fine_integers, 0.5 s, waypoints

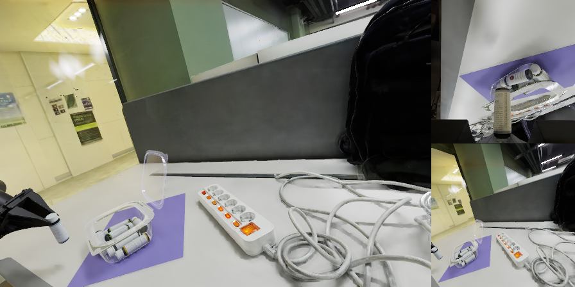R 293 274 140, 38 -48 -79, 89 43 17, 18. Camera 148 -328 329, 81 54 -23, 50 -84 -22
29338,27404,14005,13871,20747,-2628,1832

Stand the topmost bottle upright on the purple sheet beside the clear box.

28741,29377,11505,10119,22159,-4048,0
